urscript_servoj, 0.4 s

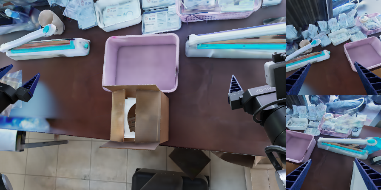R joints -18 -47 -28 -131 -59 92 -83, 438 -328 344, 77 19 -61, 25 -97 1, 103. L joints -15 46 30 -132 58 87 84, 444 321 364, 81 -21 -55, -26 -96 -3, 103. Camera 298 -198 900, 14 25 -96, 5 -97 -25
servoj([-0.3083, -0.8148, -0.4907, -2.2796, -1.0287, 1.6011, -1.4415]) # right
rq_move(0) # right
servoj([-0.2554, 0.8077, 0.5289, -2.3080, 1.0142, 1.5214, 1.4676]) # left
rq_move(0) # left

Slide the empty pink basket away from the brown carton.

servoj([-0.3245, 0.8263, 0.3977, -2.2745, 0.9482, 1.5136, 1.4845]) # left
rq_move(135) # left
